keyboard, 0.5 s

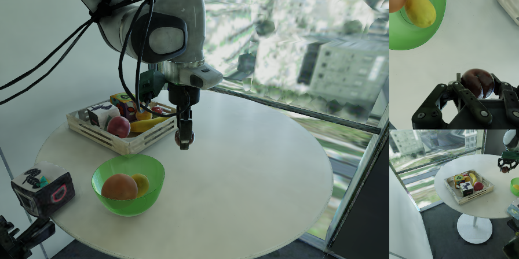R -14 339 542, 1 100 3, -13 -2 99, 54. Camera 430, 2 49 87, 100 -4 0

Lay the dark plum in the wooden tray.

> a52 r7 w48 e14 x40
